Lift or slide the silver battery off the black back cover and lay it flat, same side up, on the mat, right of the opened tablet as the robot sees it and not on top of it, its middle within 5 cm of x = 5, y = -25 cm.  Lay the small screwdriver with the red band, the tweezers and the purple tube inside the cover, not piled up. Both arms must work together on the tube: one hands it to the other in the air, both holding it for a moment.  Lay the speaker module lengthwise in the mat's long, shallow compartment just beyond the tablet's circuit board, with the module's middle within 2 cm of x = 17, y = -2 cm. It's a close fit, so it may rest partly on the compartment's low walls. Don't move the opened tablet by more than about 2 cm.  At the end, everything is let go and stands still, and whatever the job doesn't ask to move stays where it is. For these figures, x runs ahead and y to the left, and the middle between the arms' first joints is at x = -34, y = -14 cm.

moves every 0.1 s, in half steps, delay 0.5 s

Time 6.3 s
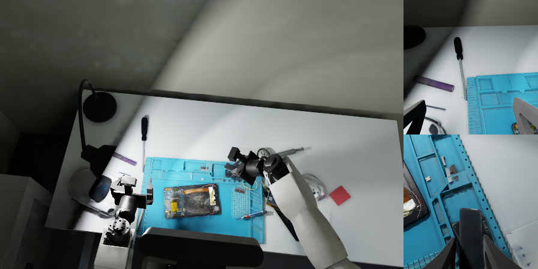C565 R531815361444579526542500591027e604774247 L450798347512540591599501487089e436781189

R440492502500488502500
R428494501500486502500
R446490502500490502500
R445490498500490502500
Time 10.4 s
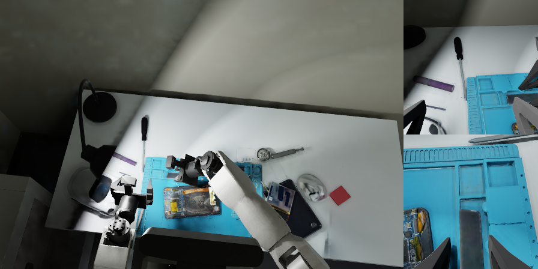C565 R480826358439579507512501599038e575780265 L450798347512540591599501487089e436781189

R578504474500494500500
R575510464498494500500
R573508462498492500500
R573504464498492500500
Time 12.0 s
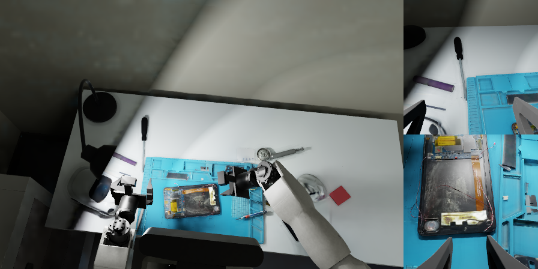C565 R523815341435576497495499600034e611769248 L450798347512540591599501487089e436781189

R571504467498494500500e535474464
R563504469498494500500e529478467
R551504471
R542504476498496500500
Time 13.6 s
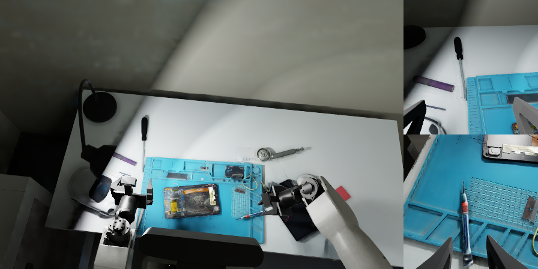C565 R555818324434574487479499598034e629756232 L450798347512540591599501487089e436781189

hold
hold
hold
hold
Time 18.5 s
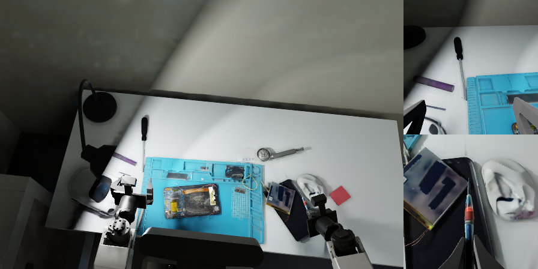C565 R597818323480575563595499531009e616758182 L450798347512540591599501487089e436781189

R500514500e502498502
R498512500500502500500
R500506502
hold
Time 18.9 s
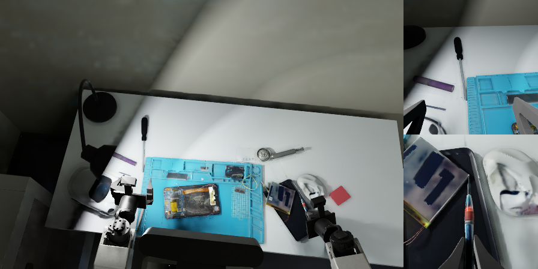C565 R597822323480575563595500530009e615759182 L450798347512540591599501487089e436781189

hold
hold
hold
R498506500500502502500
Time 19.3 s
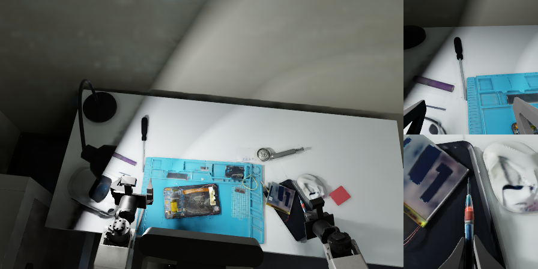C565 R597824323482575563596500528009e614760182 L450798347512540591599501487089e436781189

R500514498500506500500
R500516498
R496514498
R500508500500500500514
R500502502500500500511
R500500502500500500506
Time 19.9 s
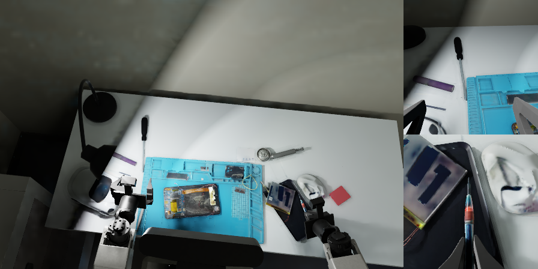C565 R598825323482575564596500527009e614760183 L450798347512540591599501487089e436781189

hold
R502492498
R500482498
R490454499500498496500
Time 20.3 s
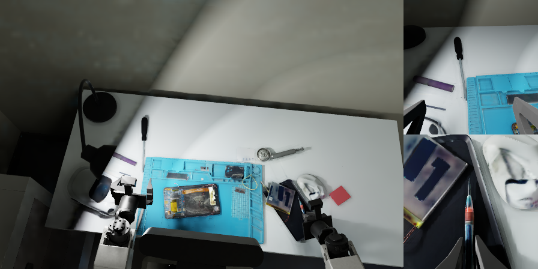C565 R597828322483575564597500525016e612761182 L450798347512540591599501487089e436781189

R476432497501496492500e521478492
R461446496504492481500e526476495
R461470494505488469500
R459492492502486466500
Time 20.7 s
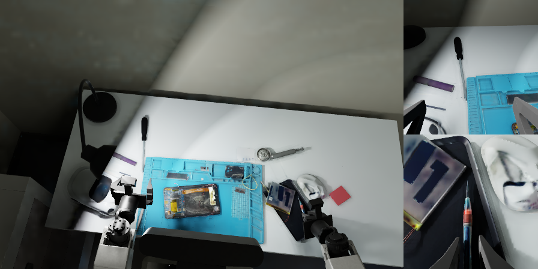C565 R598827323484575564597500525019e612761183 L450798347512540591599501487089e436781189

R461494496503486468500
R464494500505486467504
R466490505508486465500
R468492503506486465500
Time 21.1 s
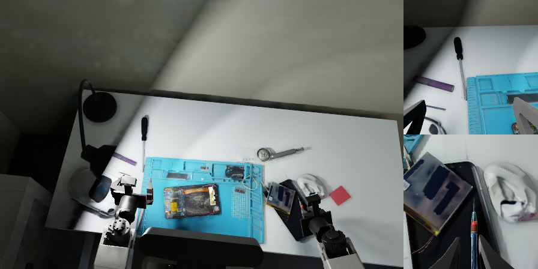C565 R593816324489574566596489527019e615759182 L450798347512540591599501487089e436781189

R466494502505486467500e521494530
R466492503506488465500e519498532
R469490507508488465500
R469490507506486465505
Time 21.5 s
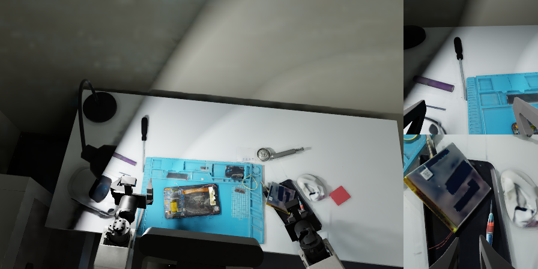C565 R585817322501574567587466535021e618757184 L450798347512540591599501487089e436781189

R468492505506486465505
R470490505506488465500
R471490507509488467500
R471494507507488467500
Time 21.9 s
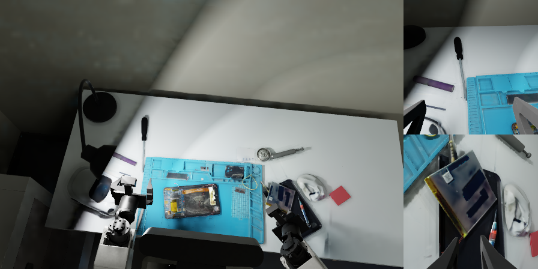C565 R578817321513569571573445541022e620757189 L450798347512540591599501487089e436781189

R466502500506490465500e372570433
R450520485502490464505e379562442
R448522487502488460505e395550461
R465514494503492470500e419536470
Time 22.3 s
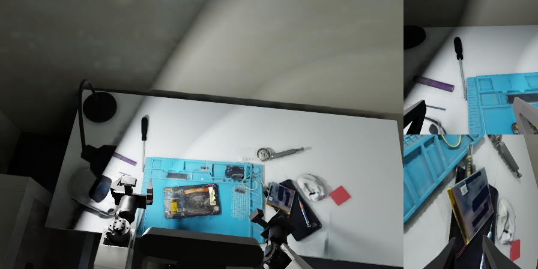C565 R570815321522561576552427544026e619760193 L450798347512540591599501487089e436781189

R476518502502496482500e436528481
R489522507501500494500
R499522508500500496500
R505516508e458514486
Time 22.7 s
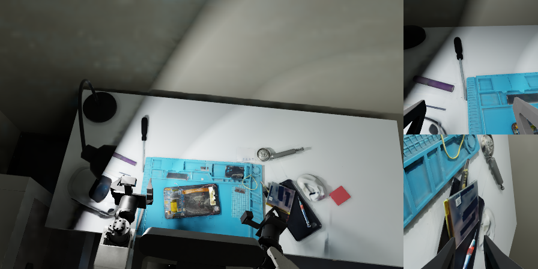C565 R566814323528552581532416543029e606768188 L450798347512540591599501487089e436781189

R501510512500498496500e446516481
R496516504500500498500
R484526498
R496518500498500498500e450510483
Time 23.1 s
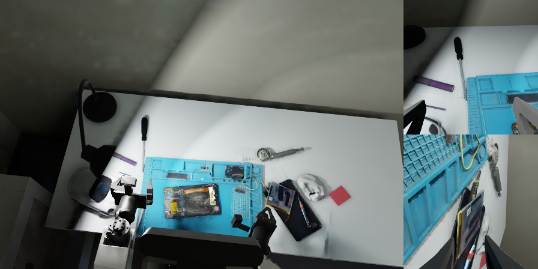C565 R561818323531547582522412542031e594774184 L450798347512540591599501487089e436781189

R504506502e456508482
R498504496
R485510491
R500504496
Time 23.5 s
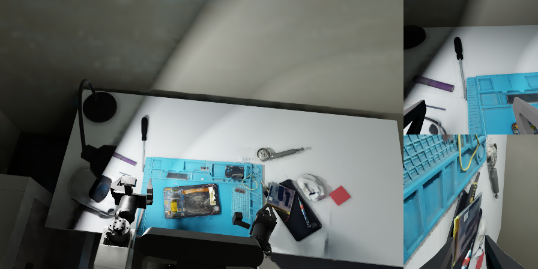C565 R562819326532545583518411542031e587776183 L450798347512540591599501487089e436781189

R504500498
hold
hold
hold
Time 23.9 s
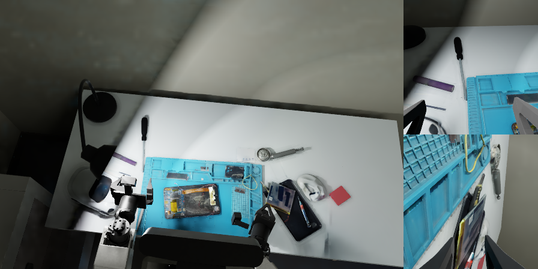C565 R562821327533545583517411541031e582778181 L450798347512540591599501487089e436781189

R507510509 L506506503493506515492
R512520519 L511512509489510527492
R513518525e454516507 L516510514487514533486
R511510531e444520506 L508504521490514535491
R502506524 L508506519488514537486
R490508517 L510510517488514535492
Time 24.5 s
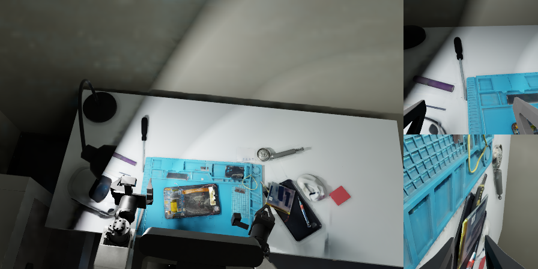C565 R562821326532545583517411542031e581778181 L450798346511541590599502487088e434781190

R502506516e468510505 L508508517488516535487
R506500517e464510504 L506508517488516535492
R501500512 L504508520490516535489e443502566
R490504505 L502506522489516533494e491510549
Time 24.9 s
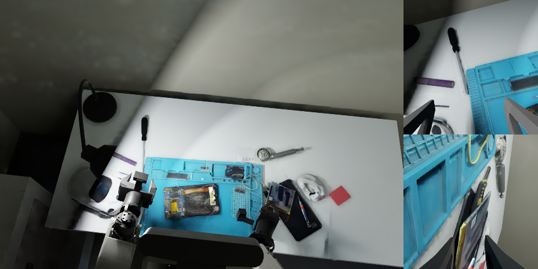C565 R566824331533545583516411542031e576780183 L453801348509552585595522476069e426783196

R498492504504500498496 L504508518489518533492
R498478504510500495500e473500489 L510508515489516529495
R498472502514500495488e464500484 L513510513487518528493
R494476499516500496491 L510508515487520529500e512510539
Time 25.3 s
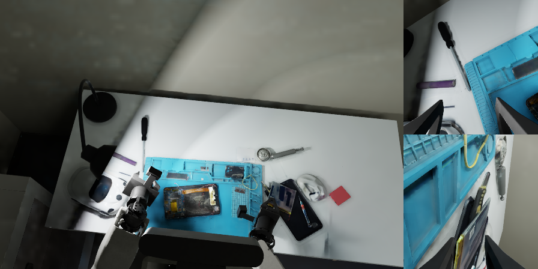C565 R567825334533545583517411542031e572781184 L456804350504562578584541463052e415784207

R492480497514498497487 L508504519489522529495e485504550
R498476502514500495492 L502504518489522529500
R498484504510500495487 L498506518489524529500
R496492502504500498492e477502496 L490502521491524529500e454490561
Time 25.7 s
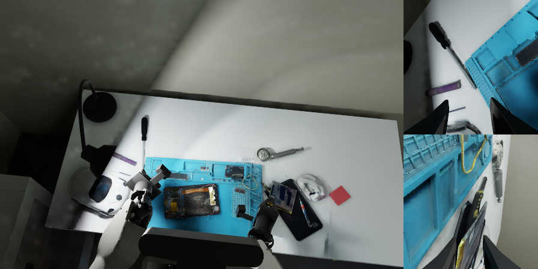C565 R567823335534542585515409539025e569782184 L457806353498569572566555449041e416786215

R498496500e477502496 L488502521491524529500e475494551
R496498500 L496504519489524527500
R486484497500496500500 L507508511487526526500
R477464496502492500497 L492502521489526529500e494496541
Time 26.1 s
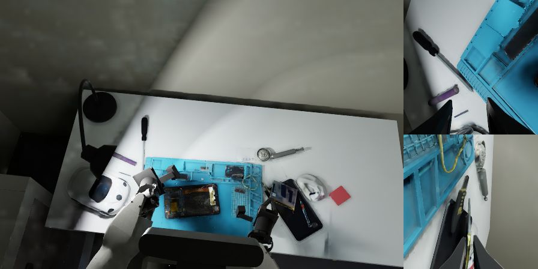C565 R566819334534533588512405530006e566781181 L460809354496576565545559433035e414787224

R452470487502482500497 L483498526493524527500e513504527
R437488478502474500497 L498504518490520521500
R450502479500478498497 L514510501489518513500
R451504477500478498497 L499504510492516517500e502498524
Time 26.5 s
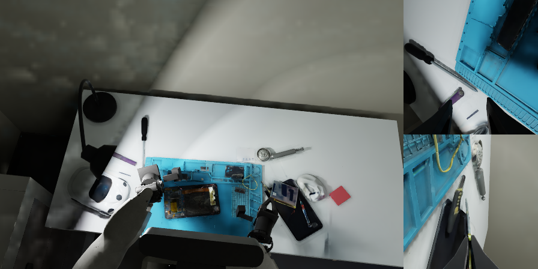C565 R566818335535532588512405530003e564781181 L461811355492581558521558421035e407785234

R441500478500474498497 L486502518490518521500e497496528
R452494485502480498497 L493504515491514515500
R450494483502484500497 L496502517493516515500
R441498478500486500497 L489510513490520521500
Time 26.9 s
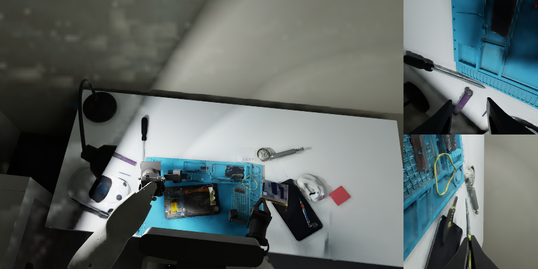C565 R556814332523531592509405530003e567779178 L460813358487583554497554416035e405784242

R448498481500488500497 L491508511492516517500
R448498481502492500497 L480508520492514517500
R450496483502494498497 L476512521490516519500
R450498483 L476510523490516517500
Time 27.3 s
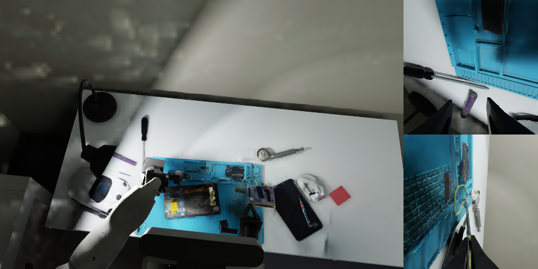C565 R546815328510532594504405532003e571777175 L459813361483585550482547414035e405783247

R465504490 L474512519493508509500
R479508494502500500497 L471512515496502504500
R488508497 L473514511496498502500
R490510497 L477512508
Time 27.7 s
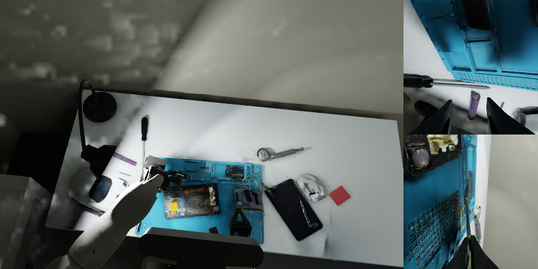C565 R535815324502532595501405532003e571776173 L457816362479586546466538414035e402782252

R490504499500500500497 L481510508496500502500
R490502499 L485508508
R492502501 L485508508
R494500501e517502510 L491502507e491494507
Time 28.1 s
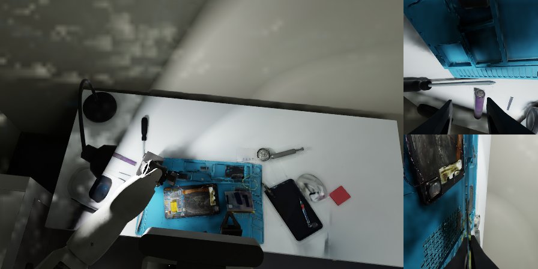C565 R528816322500531595500405531003e569776172 L453818365476587543459531414035e400780257

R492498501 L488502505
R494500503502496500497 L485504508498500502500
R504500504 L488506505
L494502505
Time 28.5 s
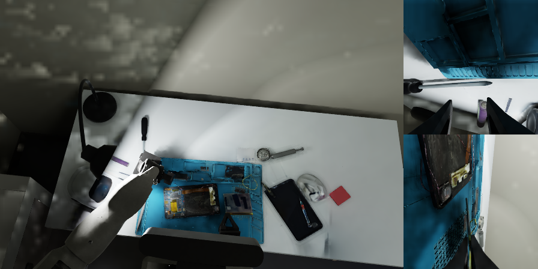C565 R527818321500532595500405532003e568776172 L450821366475588541459529413035e399779257

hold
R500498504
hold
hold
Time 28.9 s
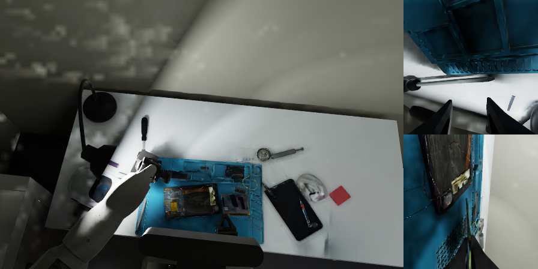C565 R525819320499532595500405532003e569776173 L447821367474588541459528413035e398779258

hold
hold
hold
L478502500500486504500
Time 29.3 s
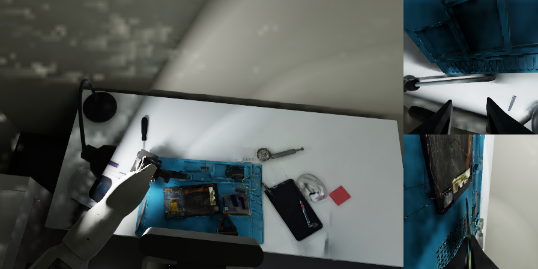C565 R525819320499531595500405531003e570776173 L447821368474588541459528413035e398778258

L458502500501472510500
L470504501501480508500
L476500504502484504500
L472500503503480506500
L470500503503480506500
L486502503500488502500
L490502501500490502506
L488500501502490504506
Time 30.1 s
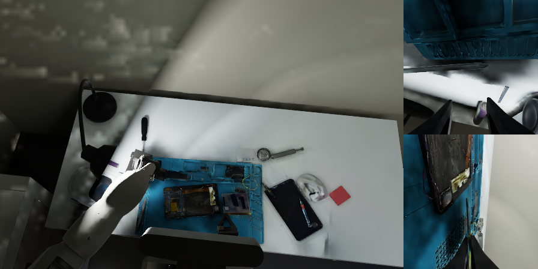C565 R525819321499531595500405531003e570777173 L440823367464586536468525409035e398778259

L488500501502488504500
L488502501500488502500
L488500503500490502500
L488500503502490504500
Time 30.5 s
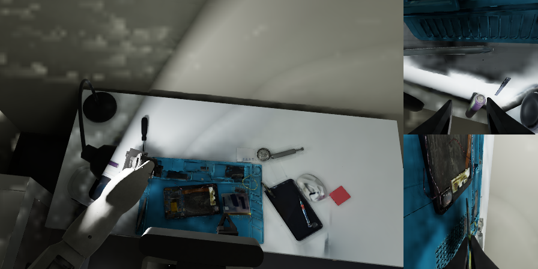C565 R525819321499531595500405531003e570777173 L435822368458585533477525406036e399778260

L490500503502492502500
hold
hold
hold
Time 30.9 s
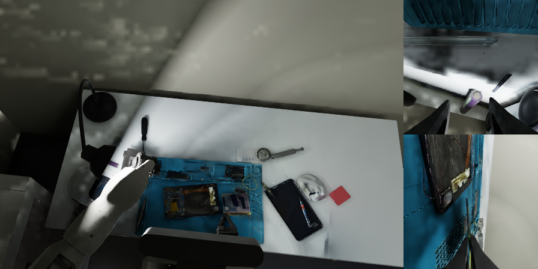C565 R525819321499531595500405531003e570777173 L432823368454583530483525405040e399778260

L504500500
hold
hold
hold
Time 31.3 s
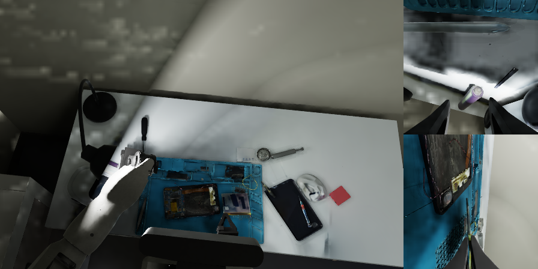C565 R525819321499531595500405531003e570777173 L430822368451582529486526404040e400778261

hold
R496508496500496500497
R493514493500492500497
R495518492500494500497
